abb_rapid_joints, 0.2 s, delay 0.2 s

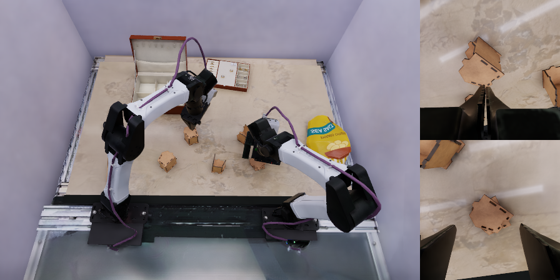R joints 32 72 39 -35 17 38, 221 -198 52, 44 -6 -89, -16 -99 -2, 82. L joints -39 117 102 -65 -3 -11, 318 58 102, 16 -6 -98, -45 -89 -2, 2. Camera -193 -7 960, 47 0 -88, 3 -100 2
T_ROB_R: MoveAbsJ [32.0,72.5,39.4,-35.3,16.9,38.0], vmax, fine, tool0;
T_ROB_R: g_MoveTo 82.2;
T_ROB_L: MoveAbsJ [-38.8,117.1,101.8,-64.7,-3.1,-11.0], vmax, fine, tool0;
T_ROB_L: g_MoveTo 1.7;

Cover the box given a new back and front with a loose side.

T_ROB_R: MoveAbsJ [32.2,72.9,38.8,-34.6,18.4,38.8], vmax, fine, tool0;
T_ROB_R: g_MoveTo 82.5;
T_ROB_L: MoveAbsJ [-38.8,116.6,101.4,-64.5,-3.0,-10.9], vmax, fine, tool0;
T_ROB_L: g_MoveTo 1.5;
